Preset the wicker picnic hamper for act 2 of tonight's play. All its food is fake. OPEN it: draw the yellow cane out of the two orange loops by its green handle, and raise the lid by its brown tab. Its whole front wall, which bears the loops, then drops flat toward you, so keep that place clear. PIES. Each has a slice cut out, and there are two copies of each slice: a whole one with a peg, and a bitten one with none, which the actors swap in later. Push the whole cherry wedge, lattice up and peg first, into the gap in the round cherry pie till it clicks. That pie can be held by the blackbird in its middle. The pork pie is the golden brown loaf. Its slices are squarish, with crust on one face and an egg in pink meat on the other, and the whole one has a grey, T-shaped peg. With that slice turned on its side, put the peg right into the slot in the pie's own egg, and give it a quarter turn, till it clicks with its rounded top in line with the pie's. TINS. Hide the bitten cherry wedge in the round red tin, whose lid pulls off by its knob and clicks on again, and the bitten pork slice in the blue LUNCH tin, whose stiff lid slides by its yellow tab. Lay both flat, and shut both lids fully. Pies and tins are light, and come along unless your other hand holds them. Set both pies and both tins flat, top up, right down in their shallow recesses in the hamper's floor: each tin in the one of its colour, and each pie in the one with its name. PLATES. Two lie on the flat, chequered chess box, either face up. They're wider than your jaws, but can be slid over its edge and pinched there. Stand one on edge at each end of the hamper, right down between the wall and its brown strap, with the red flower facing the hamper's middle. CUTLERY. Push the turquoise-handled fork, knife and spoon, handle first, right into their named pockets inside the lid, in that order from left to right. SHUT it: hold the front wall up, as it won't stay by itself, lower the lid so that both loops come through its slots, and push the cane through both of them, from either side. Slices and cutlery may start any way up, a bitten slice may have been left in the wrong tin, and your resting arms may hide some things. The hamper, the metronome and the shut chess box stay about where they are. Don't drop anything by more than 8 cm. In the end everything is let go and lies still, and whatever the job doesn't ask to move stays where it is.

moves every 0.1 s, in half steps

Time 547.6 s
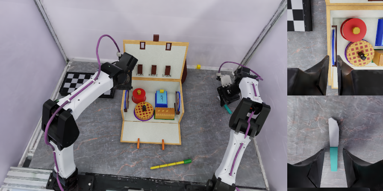C557 R624723388490597522593502536033 L482678385504581558600500494015

R502500501500500500461
R502500501501500498474
R502498501501500498487
R502498501500500500487
R502498501500502500487
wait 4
R498486499 L482496480
R496472498 L465490459
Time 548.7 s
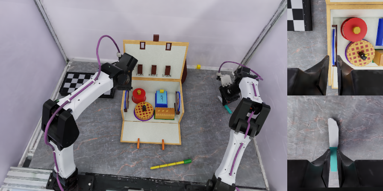C557 R625723389490597522593502536014 L482679385504581558600500494015

R485444500506502500490 L451484441
R473422502512504503490 L452462439506500496500
R470426499512504503490 L468458463509500493500
R453408498520506504490 L474468474509500495500
R437398496526506504490 L477482482
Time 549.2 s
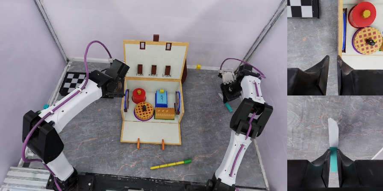C557 R623717389490596526594501534014 L475676373504581558600500494015

R427400498531508504490 L474494479
R426394506535508504490 L475490481
R426396512538510503490 L478482485
R425402508535510504490 L482480486
R441424506529510503490 L485486489
